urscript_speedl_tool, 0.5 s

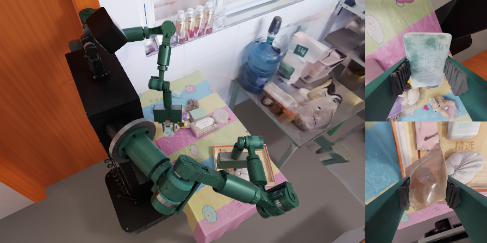R 243 1142 508, 1 100 3, 100 -1 3, 39. L -80 1132 755, -1 98 -20, -100 -1 1, 48. Camera 1230, 0 81 58, 100 0 0

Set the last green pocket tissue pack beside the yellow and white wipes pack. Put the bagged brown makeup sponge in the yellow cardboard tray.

speedl(in_tool([0.002, 0.000, 0.022, 0.00, 0.00, 0.00]), a=5) # right
rq_move(255) # right
speedl(in_tool([-0.010, -0.004, 0.029, 0.00, 0.00, 0.00]), a=5) # left
rq_move(233) # left
